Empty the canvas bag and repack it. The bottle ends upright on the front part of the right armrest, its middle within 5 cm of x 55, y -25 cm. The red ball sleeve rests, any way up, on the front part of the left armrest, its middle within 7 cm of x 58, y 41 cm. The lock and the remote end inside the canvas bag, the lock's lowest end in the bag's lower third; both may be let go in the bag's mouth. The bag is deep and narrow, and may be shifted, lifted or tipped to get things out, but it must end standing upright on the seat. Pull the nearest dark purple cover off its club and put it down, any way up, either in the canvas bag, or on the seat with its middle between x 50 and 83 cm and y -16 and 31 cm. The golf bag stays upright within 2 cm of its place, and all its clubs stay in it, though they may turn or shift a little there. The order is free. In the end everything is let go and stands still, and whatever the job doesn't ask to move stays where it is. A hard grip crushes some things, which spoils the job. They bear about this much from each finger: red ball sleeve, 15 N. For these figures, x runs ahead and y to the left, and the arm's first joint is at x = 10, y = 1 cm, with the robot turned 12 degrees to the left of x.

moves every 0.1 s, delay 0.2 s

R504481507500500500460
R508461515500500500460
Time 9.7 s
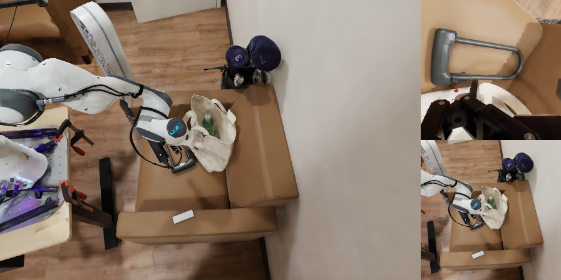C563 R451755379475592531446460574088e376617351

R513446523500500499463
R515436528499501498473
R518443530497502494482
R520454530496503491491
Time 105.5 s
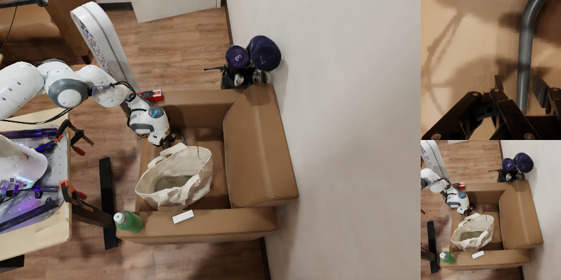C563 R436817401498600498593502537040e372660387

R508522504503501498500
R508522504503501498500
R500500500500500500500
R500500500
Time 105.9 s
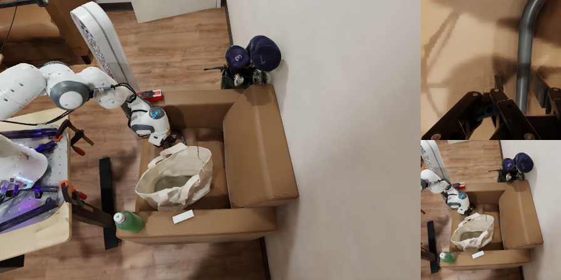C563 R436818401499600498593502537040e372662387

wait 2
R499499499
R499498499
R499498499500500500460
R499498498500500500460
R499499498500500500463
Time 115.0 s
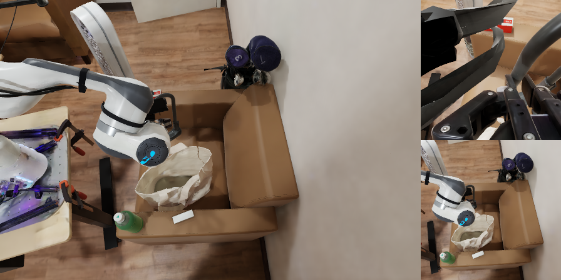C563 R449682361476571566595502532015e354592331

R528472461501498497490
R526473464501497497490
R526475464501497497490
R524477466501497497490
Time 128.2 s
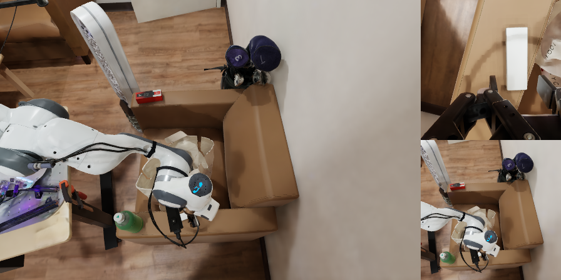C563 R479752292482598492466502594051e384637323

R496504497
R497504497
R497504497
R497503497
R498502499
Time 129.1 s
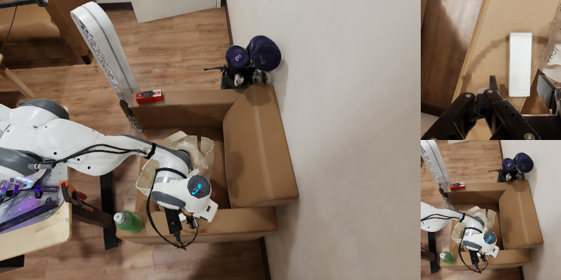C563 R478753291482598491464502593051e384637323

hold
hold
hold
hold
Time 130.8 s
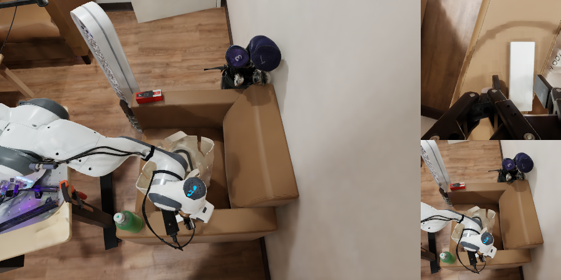C563 R474758290482598490463502593044e384637323

R496503500
R497503500
R497505500
R497506499
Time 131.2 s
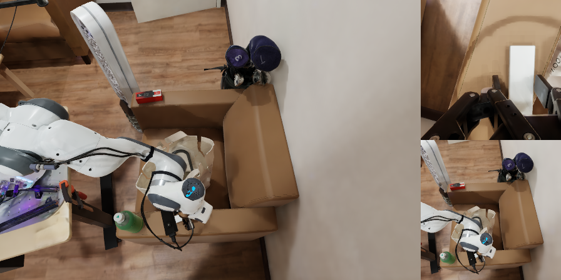C563 R473760290482598490463502593044e384636323

R498507499
R499508499
R499509499
R500510498
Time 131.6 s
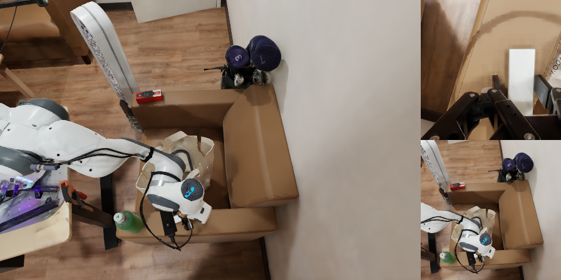C563 R472761290482598491463502593044e384636323

R500500500
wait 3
R500498500
R500497500
R500497500500500500460
R499497500500500500460
R499497500500500500460
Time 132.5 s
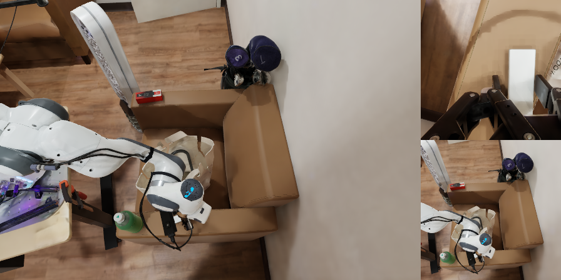C563 R472762290482598490463502593043e384636323

R498498500500500500467
R498498500500500501471
R498498500500500501471
R498498500500500501471
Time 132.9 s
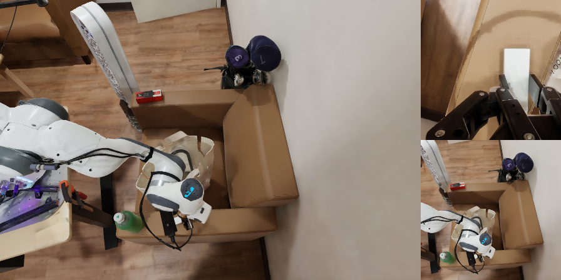C563 R472761290482598490463502593029e384636323

R498498500
R498498500
R498498500
R498498500
R499498500
R499498500
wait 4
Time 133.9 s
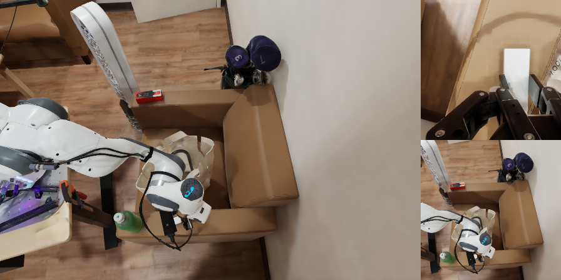C563 R472761290482598490463502593029e384636323

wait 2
R504486502
R506470503
R510451503501501498490
R512438502
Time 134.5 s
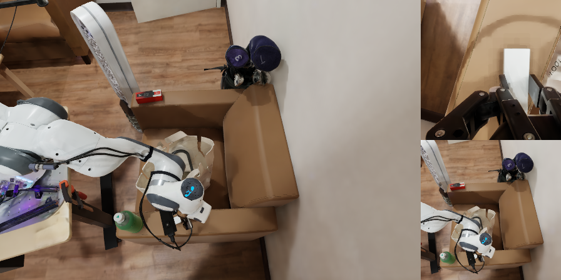C563 R472759291481598490463502593029e384635323

R511429502502500497490
R510426502502500496490
R504434509503499496490
R497444516504499496490
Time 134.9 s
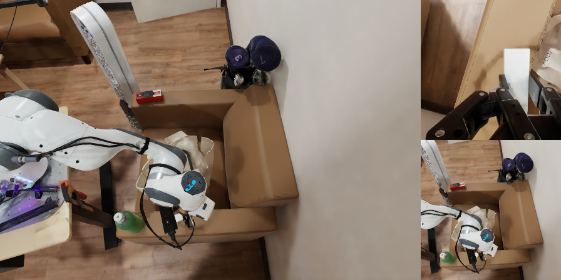C563 R475745291483598491464503593029e381628324

R487463529504499496490
R479479539505499496490
R478490540504500496490
R477497542504500495490
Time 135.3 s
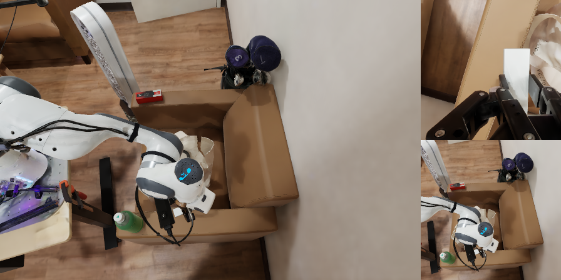C563 R477724294487599492463502593029e376616325

R477501544503501494490
R476502546503502493490
R482501535503503494490
R481500535503503494490
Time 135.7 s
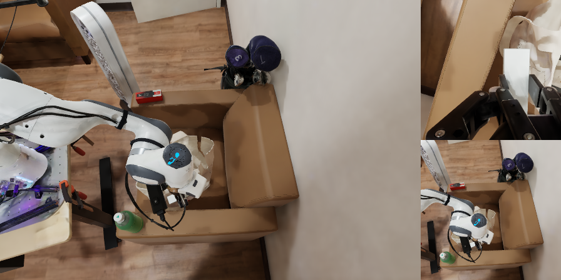C563 R470722306489599495460501592029e370607328

R481499536503503494490
R479499541504503493490
R484499533503503494490
R484500534503503494490
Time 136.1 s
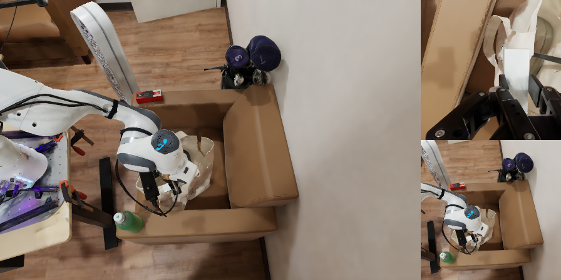C563 R465723317492600496460500592029e365601332

R484502535503503493490
R485504533503503494490
R487514528503504494490
R491522523503504495490
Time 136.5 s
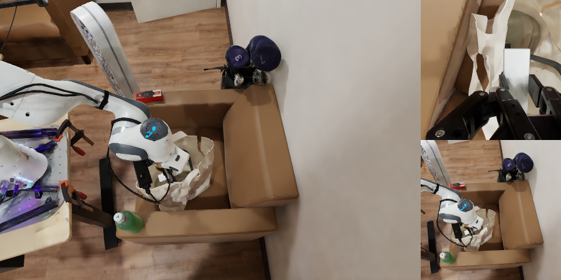C563 R459723327495600498459500591029e361597335

R496531513503504495490
R501534506502504496490
R506534502502504496490
R510526501502504497490
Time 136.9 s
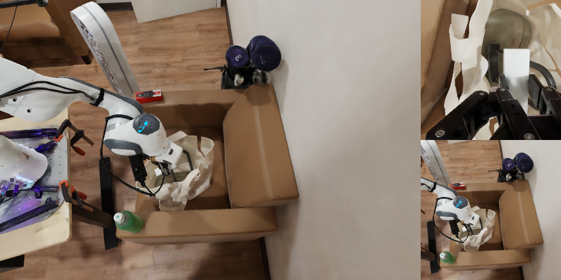C563 R454729334497600499459500591029e359595336

R512524501502504497490
R513521500502504497490e514513507
R513519500501504497490e514513507
R514518499501503497490
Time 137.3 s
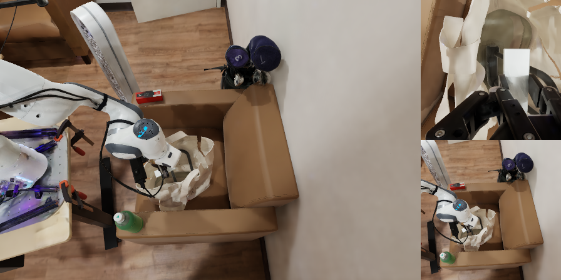C563 R453735335497600500459499591029e362597336

R514517499501502496490
R515517498501502496490
R514517497501502496490
R514517497500502497490
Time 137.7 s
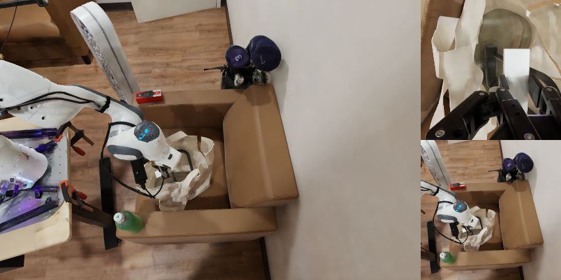C563 R452739335497600500460499592029e363599337

R514514497500502497490
R514511497500502497490
R515508497500502497490
R515506497500502497490
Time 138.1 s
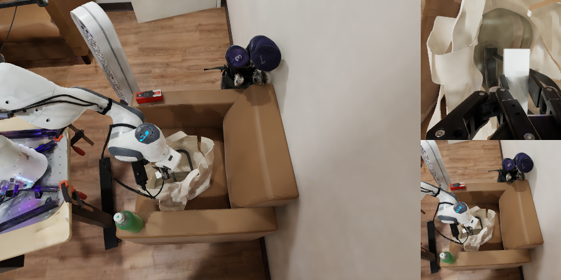C563 R452742335497600500460499592029e365600337

R516506497500502497490
R514506497500502497490
R510505499
R506504499
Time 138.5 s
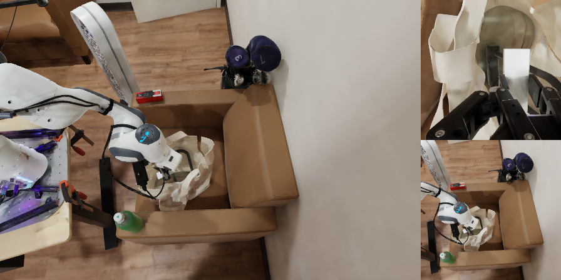C563 R454742335499600500462500592029e365601337

R503502500
R501499500
R499498500
R498498500
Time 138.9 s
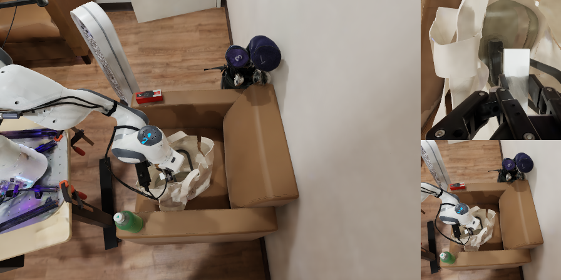C563 R456744334500600500463500593029e367603338

R498498500
R498498500
R498498500
R498498500
R498498500
R498498500
R498498500
R498498500
R498498500
R498498500
R497498500
R497499500
R497500500
R497500500
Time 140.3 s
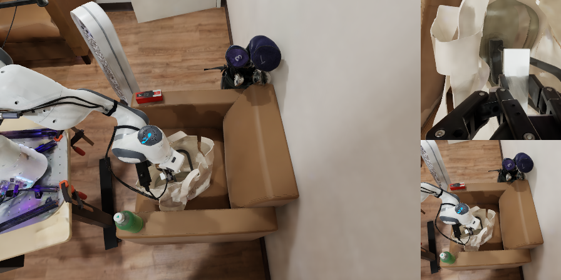C563 R457744334501600500462500593029e367603338

R497500500
R498500500
hold
hold
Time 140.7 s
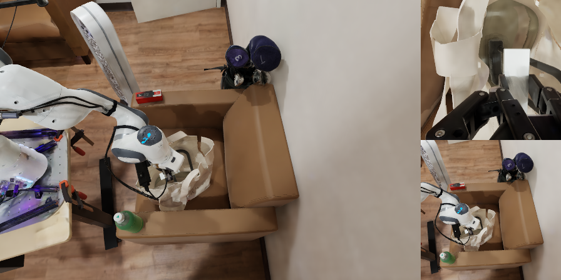C563 R456744334501600500462500593029e367603338

hold
hold
R500500500501500500519
R500500500501500500519
R500500500501500500519
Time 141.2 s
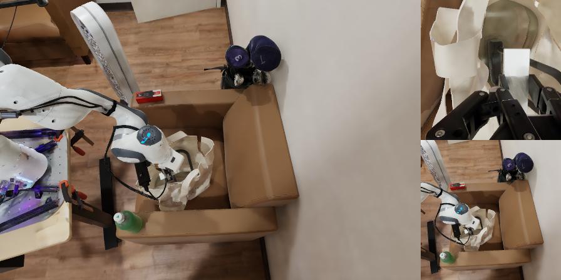C563 R456744334500600500462500593029e367602338

R500500500500500500513
R500500501500500500505
hold
hold
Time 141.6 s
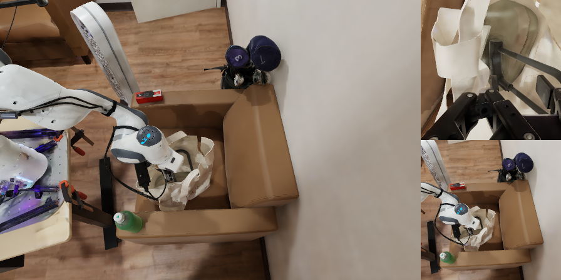C563 R456743334501600500462500593048e367602338

hold
hold
hold
hold
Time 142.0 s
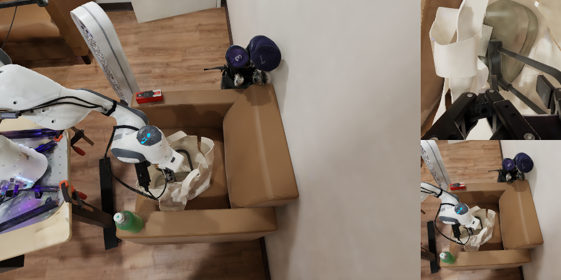C563 R456743334501600500462500593048e366602338

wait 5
R500481500502502499500
R500462500503504497500
R500446502505506496500
R499437505506508495500
R502438517508510494539
R505444528510511493539
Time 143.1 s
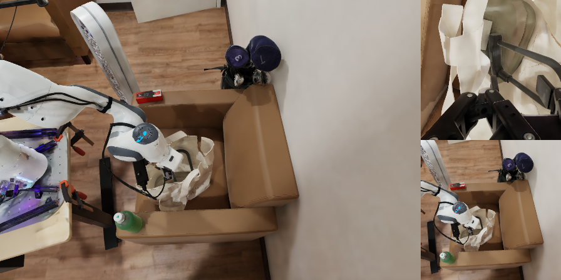C563 R458734334504600503466499594048e362598337

R511453543511514492537
R516459552512516491528
R521463558513517490519
R526465559513518488510
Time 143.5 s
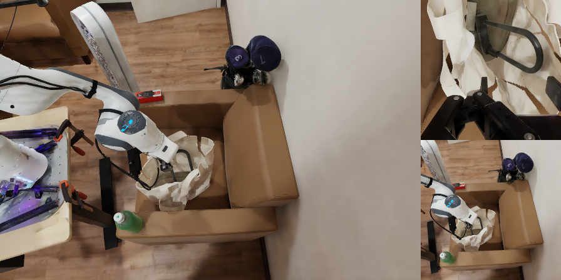C563 R461717343513598512475492597073e353591337

R528465559513518488500
R529465559512518488500
R529465559513518488500
R530464559513519488500
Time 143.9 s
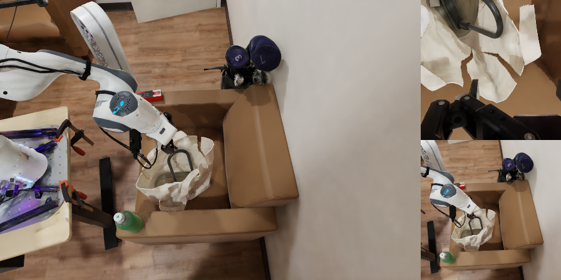C563 R468705360526594522490480598088e349588340

R532463560513519488500
R533463560513519488500
R532467555513517489500
R531471549512515490500
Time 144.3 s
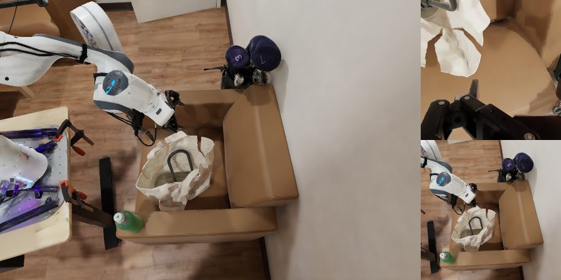C563 R475694378542587527503469595088e347587344

R530476544511514491500
R526486529508510494500
R528490529507510494500
R531490531507511493500
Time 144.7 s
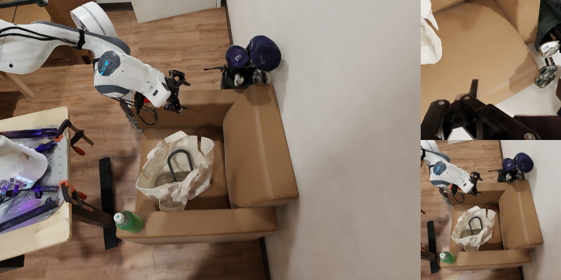C563 R481684392554579529512458590088e347587348

R534487538508512491500
R529492532506509493500
R529492535506509493500
R532491535506510492500
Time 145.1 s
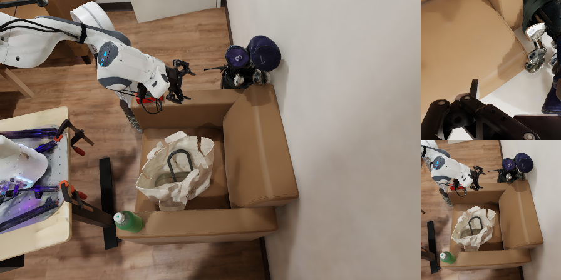C563 R485679400561574530518451585088e348589352

R535487540507512491500
R530492534505508492500
R530492537505508491500
R532490538506510491500
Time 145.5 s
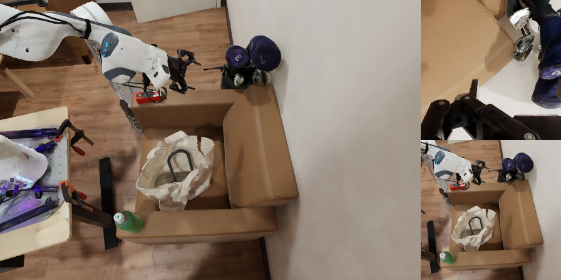C563 R490674409568568529524443579088e349592359

R535487542507512490500
R530490537505508491500
R530489542505508490500
R531489540506509490500
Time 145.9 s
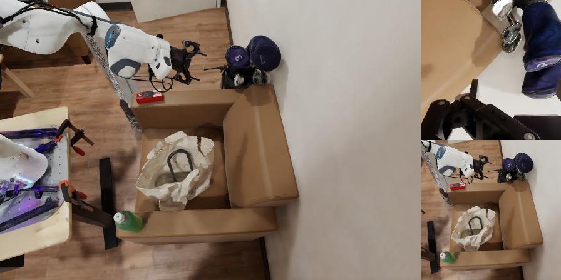C563 R495671417574562526528437573088e350596368

R531488540506509490500
R528488541505508490500
R527494536503505491500
R526498531501503492500
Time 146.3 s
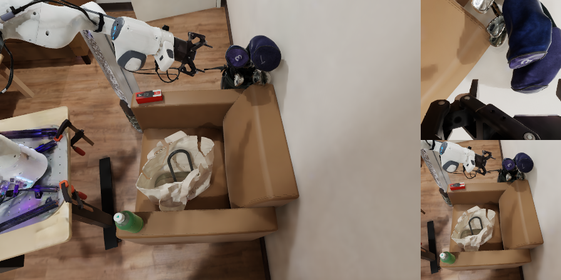C563 R501668425579557523531431566088e351602377

R525501525500501493500
R523501522500501494500
R520501521500500495500
R518501521500500496500
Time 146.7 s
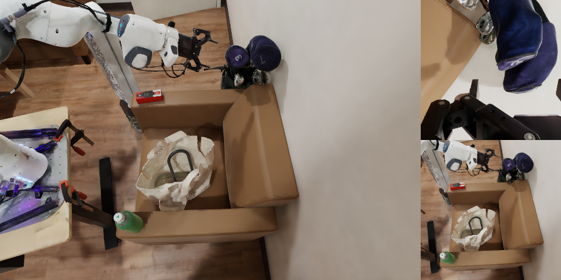C563 R506668429582553521530428563088e353609384

R517501520500500496500
R516502520500500497500
R514502520
R511502519
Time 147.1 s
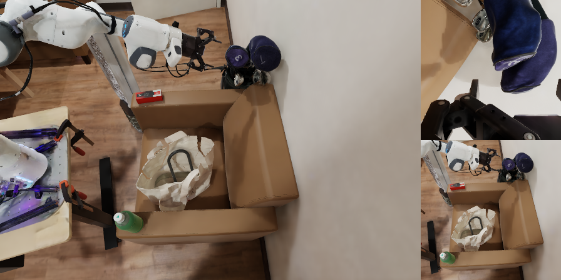C563 R509669430584551520530427562088e355612386

R509501518
R507500517
R506500517
R505500516
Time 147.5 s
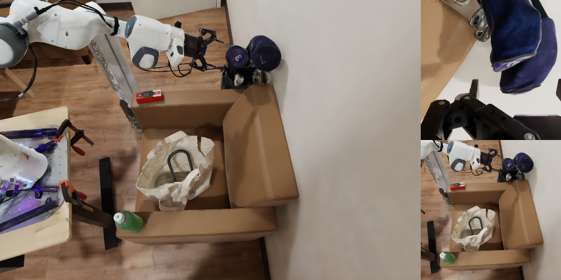C563 R511669431584551520530427561088e356615387

R504501516
R504500515
R503499512
R501498508
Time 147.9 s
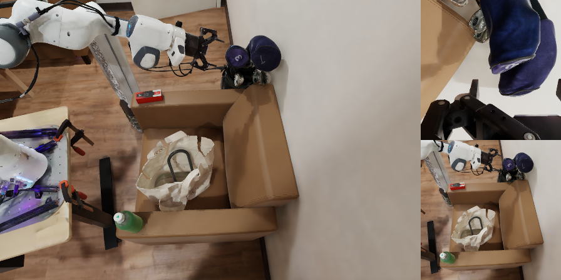C563 R512670433584551520529427562088e357616387

R500497504
R499497501
R499498498
R498499497
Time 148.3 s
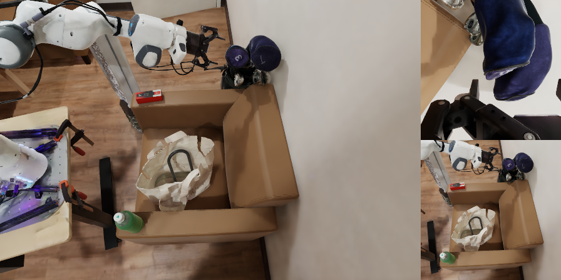C563 R513670436584550521528427562088e357619389

R498500498
R498501498
R498501499
R498501499
R498501499
R498501499
R498501499
R498501499
R498501499
R498500499
R498500499
R498499500
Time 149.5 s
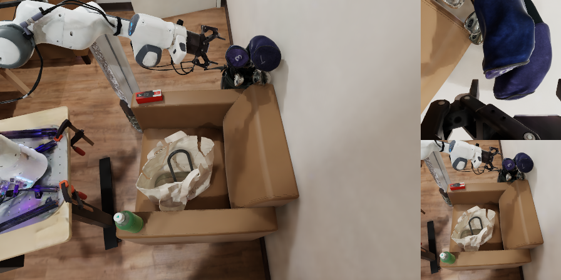C563 R513669435584550520528427562088e357619389

R498499500
R498498500
R498499501
R498499501
hold
